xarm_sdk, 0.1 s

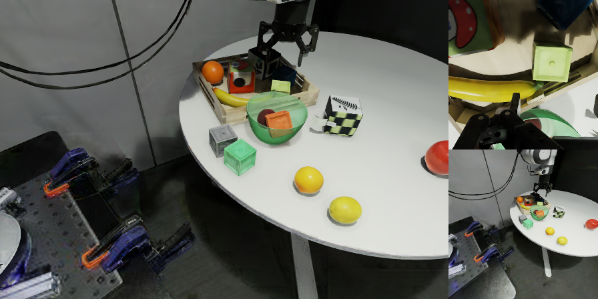R 737 23 139, 2 1 -100, 65 -76 1, 80. Camera 158 -384 511, 47 52 -71, 74 -67 1
arm.set_servo_cartesian([736.8, 23.3, 139.4, 179.7, -1.1, 40.2])
arm.set_gripper_position(768)

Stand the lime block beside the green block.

arm.set_servo_cartesian([748.3, 28.3, 130.2, 180.5, 0.0, 37.8])
arm.set_gripper_position(770)
